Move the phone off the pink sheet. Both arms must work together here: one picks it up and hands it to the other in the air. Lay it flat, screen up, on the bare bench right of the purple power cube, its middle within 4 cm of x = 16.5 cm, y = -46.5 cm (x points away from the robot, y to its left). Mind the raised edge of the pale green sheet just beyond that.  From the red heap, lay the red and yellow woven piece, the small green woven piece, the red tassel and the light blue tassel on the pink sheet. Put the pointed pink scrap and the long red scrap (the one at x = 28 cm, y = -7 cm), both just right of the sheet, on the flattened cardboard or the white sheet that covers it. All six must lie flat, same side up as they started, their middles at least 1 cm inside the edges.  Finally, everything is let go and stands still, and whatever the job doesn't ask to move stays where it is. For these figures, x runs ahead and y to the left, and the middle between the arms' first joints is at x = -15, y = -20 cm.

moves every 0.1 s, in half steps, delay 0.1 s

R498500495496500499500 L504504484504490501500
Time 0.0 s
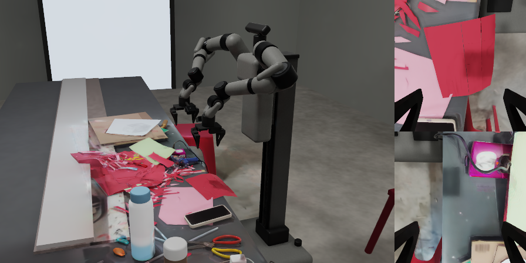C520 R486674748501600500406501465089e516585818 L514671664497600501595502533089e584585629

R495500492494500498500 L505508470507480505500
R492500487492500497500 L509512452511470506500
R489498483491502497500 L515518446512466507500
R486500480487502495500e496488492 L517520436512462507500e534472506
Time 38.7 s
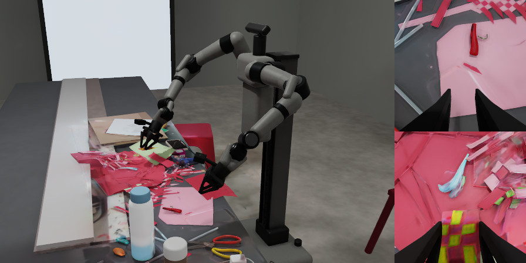C520 R439690703454576454439510578039e496602781 L505683587436576511517500599026e596596626

R528496453501494503500
R527484437501492504500
R518478445497492503500
R516480450498492506500
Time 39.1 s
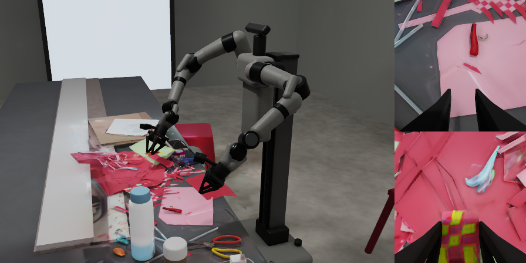C520 R447692694458577452435511575039e496599773 L505683587436576511517500599026e596596626

R525492456501494503500
R537496439501492503500e505478440
R524484447499494504500
R518482449499492504500
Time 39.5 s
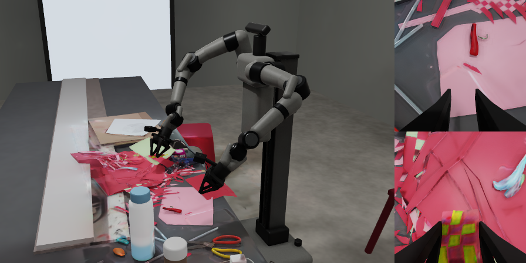C520 R453692685460577450431511572039e496597765 L505683587436576511517500599026e596596626

R522490452501494503500
R533492440501492503500e510486442
R529490451499492504500
R522488452499492504500
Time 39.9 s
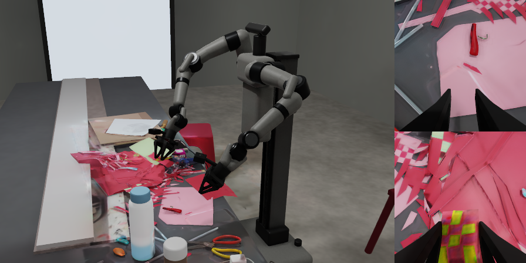C520 R459691675463577448428511568039e497595757 L505683587436576511517500599026e596596626

R522492452501494504500
R533494440501492503500e515494448
R530492453499492502500
R525490454499492502500
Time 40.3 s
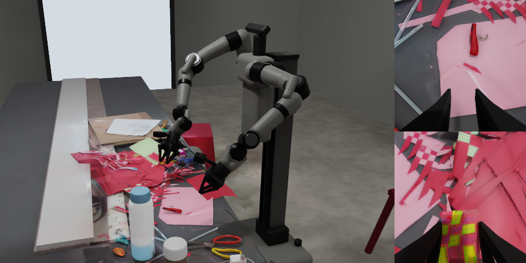C520 R466691665465577446424511564039e499595749 L505683587436576511517500599026e596596626

R523494455501494503500
R533496440501492503500
R533496455499492502500
R530498458500494500500
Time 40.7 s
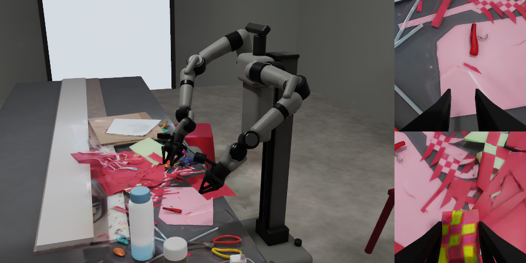C520 R471689655467576444421510560039e502596742 L505683587436576511517500599026e596596626

R530504458502494501500
R538502442502492501500
R537500456500492500500
R532502458500494500500
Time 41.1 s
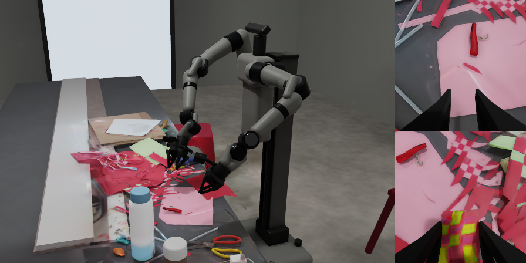C520 R477689646470576442418510556039e505597736 L505683587436576511517500599026e596596626

R528502453501494503500e528508459
R539502440501490503500e535512451
R553510430500486500500
R548524432499488497500
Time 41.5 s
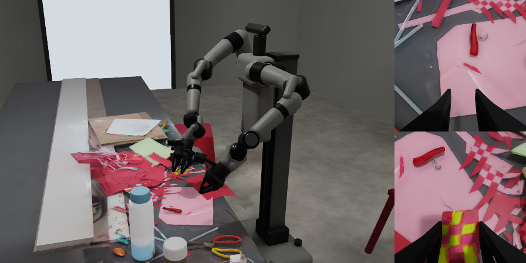C520 R483690637471576442415509553039e510600728 L505683587437576511517500599026e596596626

R530524451500492500500
R530536458501492498500
R526542456500490500500
R522534470501494498500
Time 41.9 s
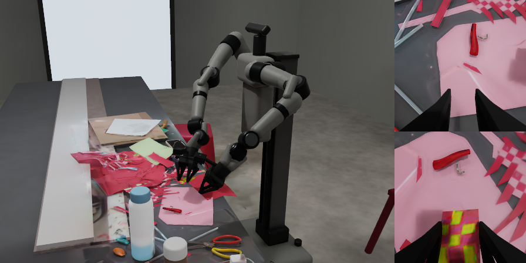C520 R487696627475576440413509548039e518607720 L505683587437576511517500599026e596596626

R525530473499494497500
R516526478498494499500
R509520486
R512520491499498497500
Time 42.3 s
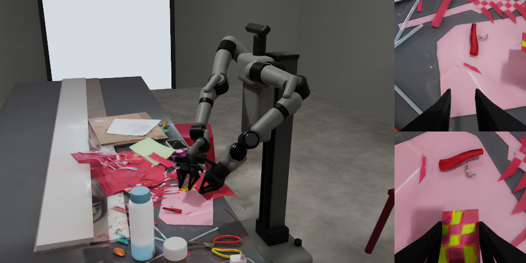C520 R490701623477575439411509544039e527613715 L505683587437576511517500599026e596596626

R501514492502498501500
R502512494e457530518
R501516492e461546524
R493514489e475562527
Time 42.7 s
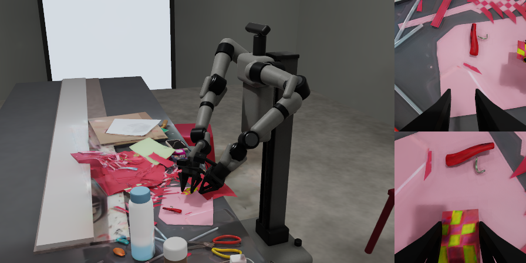C520 R492703620479575438410510542039e524615715 L505683587437576511517500599026e596596626

R492526504502500501500
R502530507
R501514496
R503506491e512538509
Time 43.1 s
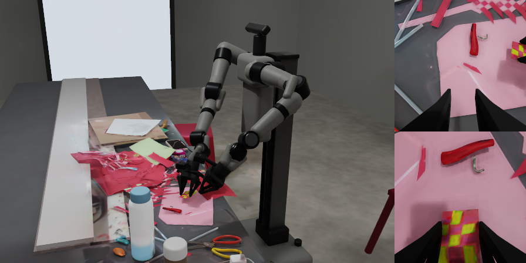C520 R490707621478576439410508543039e521624718 L505683587437576511517500599026e596596626

R504502489e514536507
R502506490
R501508496
R506500496
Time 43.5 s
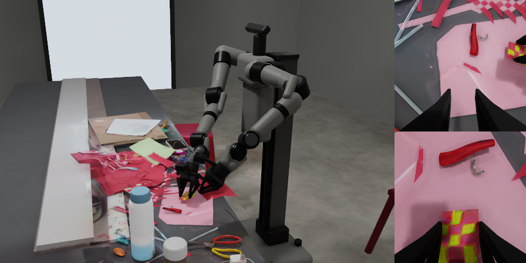C520 R489709620478576439410508543039e523629719 L505683587437576511517500599026e596596626

R505494493e506510502
R499496497e505510504
R496498499
hold
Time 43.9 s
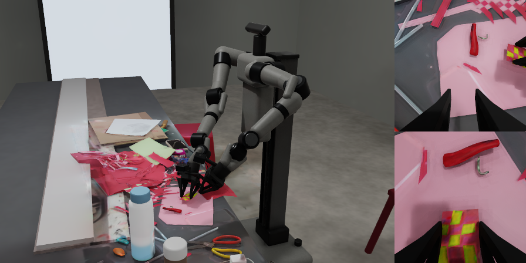C520 R490708619479576438410510543039e524630719 L505683587437576511517500599026e596596626

R496498501
hold
hold
hold
R499496497
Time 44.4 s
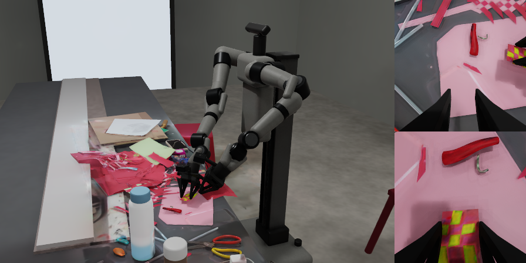C520 R490709619479576438410510543039e524630719 L505683587437576511517500599026e596596626

hold
hold
hold
hold
R500500500500498500514
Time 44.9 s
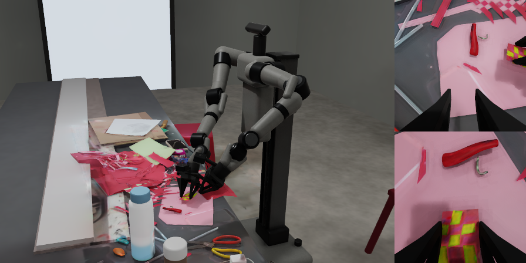C520 R490708619478576438410510543039e524630719 L505683587437576511517500599026e596596626

R500500500500498500514
R499502502502500501510
hold
hold
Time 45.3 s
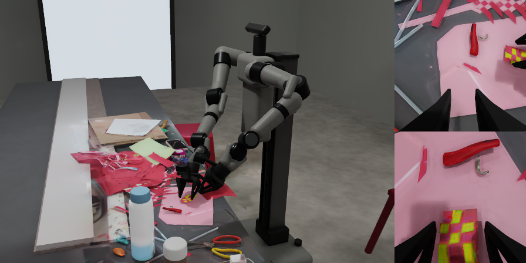C520 R490709619479576438410509542052e524631719 L505683587437576511517500599026e596596626

hold
hold
R498476512501504498500
R498450523503506499500
R478422549505510504500
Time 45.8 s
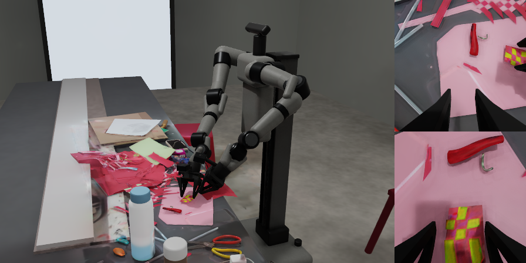C520 R492706619480576439411512543052e524633721 L505683587437576511517500599026e596596626

R468416571508514503500e514590578
R462450580508516501500e538590559
R471484579506518496500
R477500575508514496500
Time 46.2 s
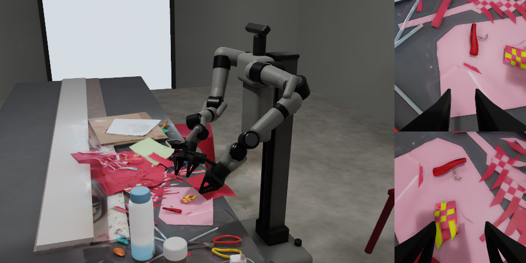C520 R486688630473577442414509551052e525644733 L505683587437576511517500599026e596596626

R482502551504510499500
R475498544503508499500
R469504557504508499500
R458504570504512499500e524528522
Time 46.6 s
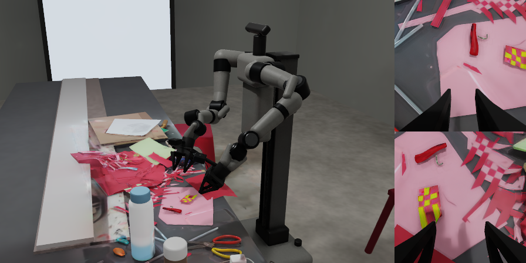C520 R482688641471579446418508556052e529650737 L505683587437576511517500599026e596596626

R475510551504508499500e531524509
R484510545501508496500
R475504551501508496500
R462500565503512497500
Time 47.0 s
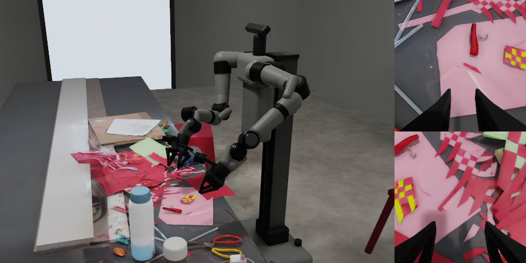C520 R476689650469581450421507561052e532654740 L505683587437576511517500599026e596596626

R475508546505508498500e514512509
R478504543503506499500e517512506
R475504552501508496500
R464500564501512498500
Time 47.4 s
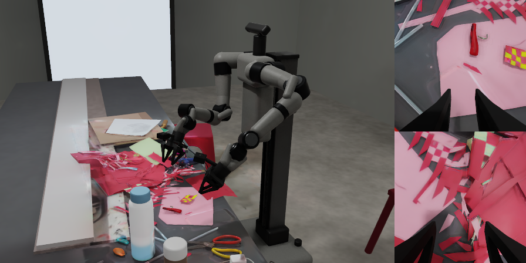C520 R469689662466582454425506566052e533657743 L505683587437576511517500599026e596596626

R472506547504508499500
R475504544504506499500
R469502555503508499500
R458500568503510499500
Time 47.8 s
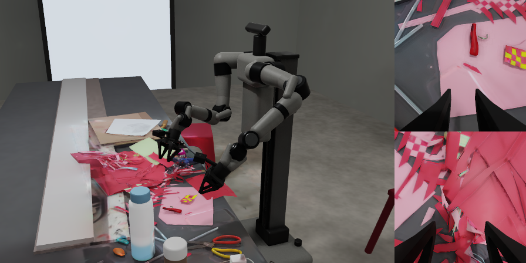C520 R464689672465584458430506571052e533658747 L505683587437576511517500599026e596596626

R471500545503506499500e498504510
R475496540503506499500e497502508
R468496552503510499500
R460498562503510499500
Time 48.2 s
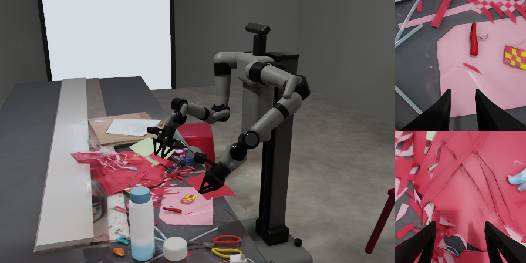C520 R458690682464585462434505575052e532659750 L505683587437576511517500599026e596596626

R472500547504506501500
R472496541502506501500
R466496552501508498500
R459496566503510499500
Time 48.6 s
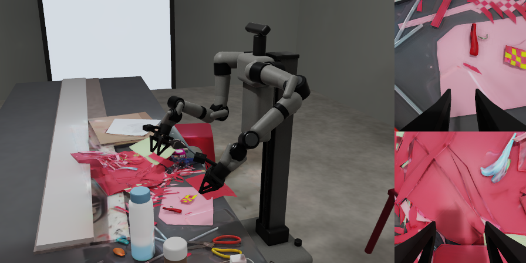C520 R452690692463586466439505579052e530659754 L505683587437576511517500599026e596596626

R471494545502506501500
R476494538503506499500
R467496550503508499500
R456496569503510499500
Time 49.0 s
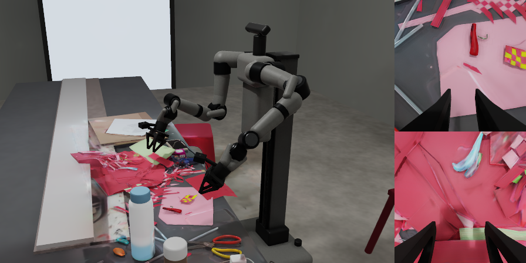C520 R446690702462587470443504582052e527658757 L505683587437576511517500599026e596596626

R473498545503506499500
R474498542503506499500
R466498552503508499500
R458498563503510499500
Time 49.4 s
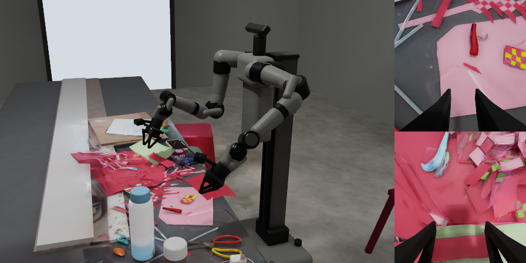C520 R440690712461588473448503585052e524657761 L505683587437576511517500599026e596596626

R471502549504508499500
R475508540503506497500
R467512550501508496500
R460514562503510497500
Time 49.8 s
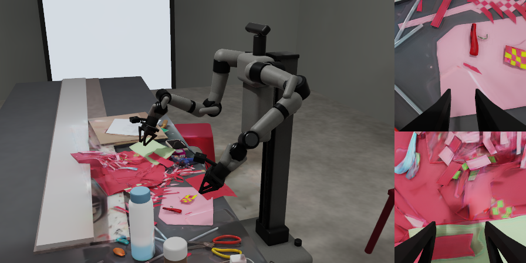C520 R434691722461589477453502588052e521656764 L505683587437576511517500599026e596596626

R461524556505512498500
R467534537503510497500
R475534529503508499500e486490510
R483522517500506500500e490492511
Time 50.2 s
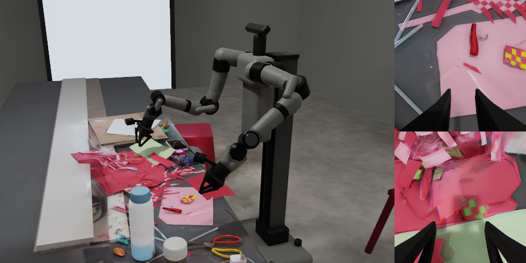C520 R428697732462591482460501592052e518653766 L505683587437576511517500599026e596596626

R484516513502504501500
R483518517504506501500
R486520514
R490516511502504501500
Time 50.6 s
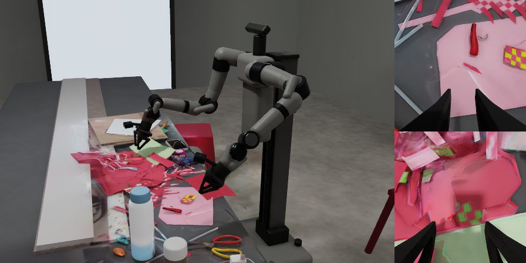C520 R426701734463591483462502593052e517652767 L505683587437576511517500599026e596596626

R489512507
R489508507502504501500
R490506505
R490506505
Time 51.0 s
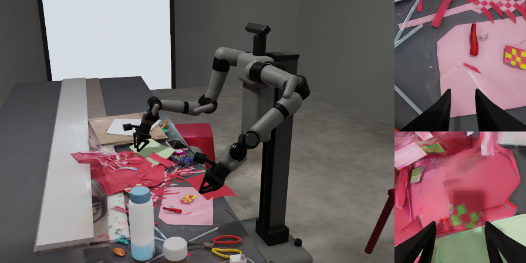C520 R425704736463592484464501593052e516652767 L505683587437576511517500599026e596596626

R492506505
R492506505502504501500
R492502505
R495498502
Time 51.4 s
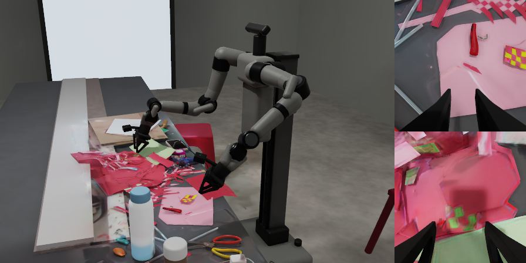C520 R424706736463592485465501594052e516652766 L505683587437576511517500599026e596596626

R494496500
R495496502
R496496501
hold
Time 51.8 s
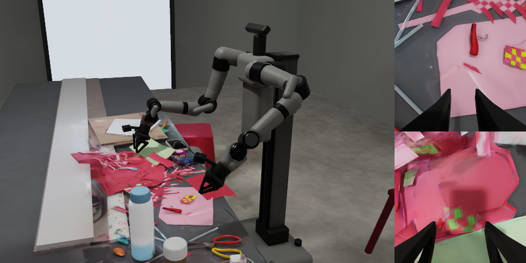C520 R424706736463592486466501594052e516652766 L505683587437576511517500599026e596596626

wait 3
R497508501500498500500
R498518499500496500500
R500522500
R504518501
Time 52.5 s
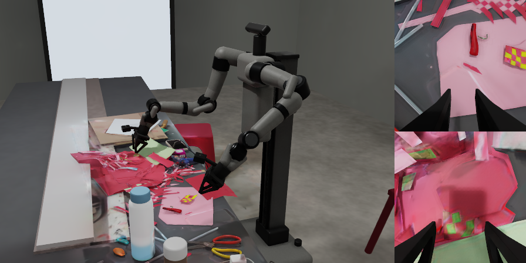C520 R422707736462591486466500594052e515651765 L505683587437576511517500599026e596596626

R503514499
R501512498
R503516499498496499500
R503516497
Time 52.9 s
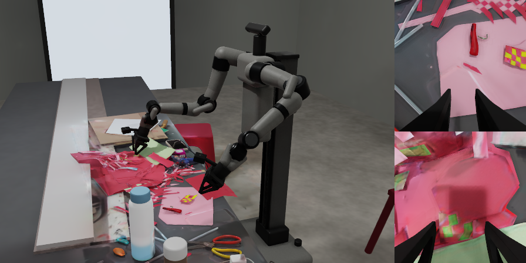C520 R422709737462591486466500594052e515651766 L505683587437576511517500599026e596596626

R506518500
R509518499
R508512496
R508510496
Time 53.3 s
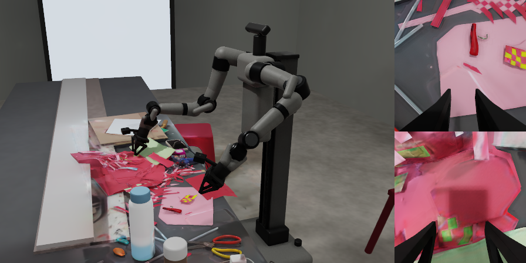C520 R422710737461591485465500594052e515651766 L505683587437576511517500599026e596596626

R508510496
R508510496
R508510496
R505506498
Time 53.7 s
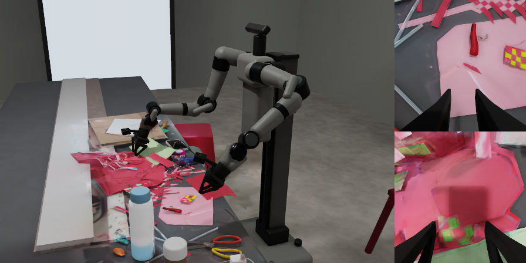C520 R422711737461591485465500594052e515651766 L505683587437576511517500599026e596596626

R504504501
R502502501
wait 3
R503506499
R503508497
R504508495500498500500
R501504496
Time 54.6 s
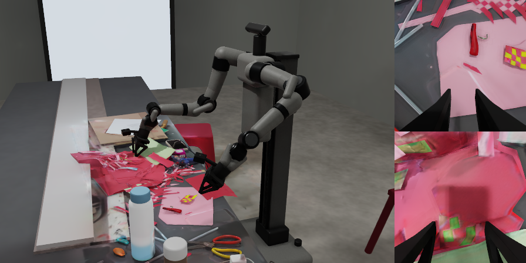C520 R422711736462591485464501593052e515651766 L505683587437576511517500599026e596596626

hold
hold
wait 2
R501502503500500500495
R503504503500500500495
